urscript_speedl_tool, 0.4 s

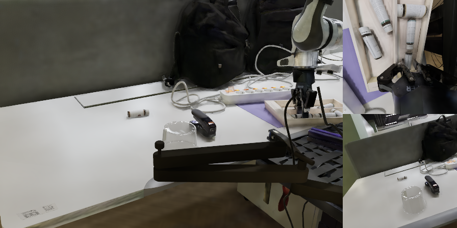R 462 447 1066, 2 97 -25, 10 -25 -96, 35. Camera 471, 0 38 92, 100 0 0

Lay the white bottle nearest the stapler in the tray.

speedl(in_tool([-0.001, 0.000, -0.165, 0.00, 0.00, 0.00]), a=5)
rq_move(155)
